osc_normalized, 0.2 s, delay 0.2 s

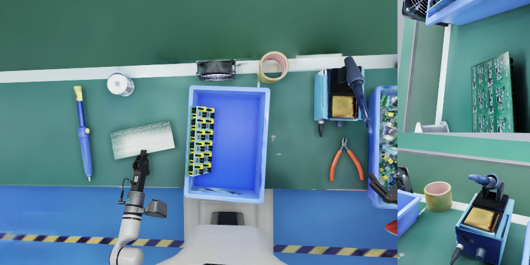R 227 -411 169, 73 32 -60, 38 -92 -2, 62. L 264 280 25, 87 -4 -48, -49 -9 -87, 7. Camera 355 -11 865, -2 12 -99, -2 -99 -12

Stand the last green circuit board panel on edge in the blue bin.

[0.000, 0.000, 0.000, 0.000, 0.000, 0.000, -1.00, 0.003, -0.002, 0.102, 0.002, -0.005, 0.002, 1.00]
